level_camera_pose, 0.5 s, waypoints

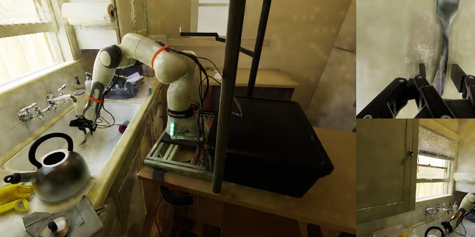R -640 757 1078, -14 98 15, -99 -13 -5, 37. Camera 600, 0 51 86, 100 0 0
R340689520486598515401487495037

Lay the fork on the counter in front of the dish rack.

R339690519486598514401486494017
